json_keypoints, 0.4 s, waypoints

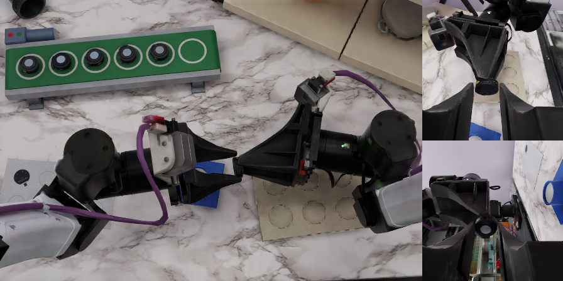R 267 -37 130, 16 99 -1, -2 -1 -100, 29. L 254 -12 142, 19 -98 -1, -98 -19 0, 29. Camera 23 18 853, 35 0 -94, 3 -100 1
{"right": {"points": [247.6, -155.3, 131.1, 267.3, -36.6, 154.6, 266.2, -36.9, 105.4]}, "left": {"points": [231.6, 106.0, 143.2, 230.1, -16.5, 142.0, 278.5, -7.2, 141.8]}}

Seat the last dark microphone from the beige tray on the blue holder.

{"right": {"points": [248.5, -154.9, 131.0, 268.3, -36.2, 161.4, 266.7, -36.7, 97.8]}, "left": {"points": [231.6, 106.1, 143.0, 244.6, -13.6, 141.8, 264.2, -9.8, 141.8]}}
